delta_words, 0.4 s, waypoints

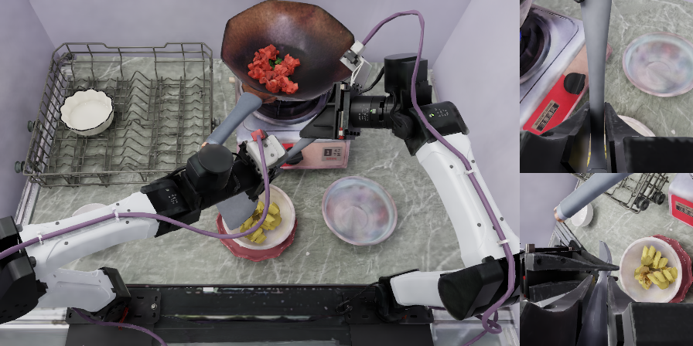R 118 636 448, -84 43 32, 54 70 46, 12. L 62 713 408, 80 24 54, 53 11 -84, 13. Camera 956, 4 87 48, 100 -4 0

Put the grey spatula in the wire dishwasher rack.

R down 1 near 1 tipnear 1 open 45 L right 1 up 3 tipright 1 close 13
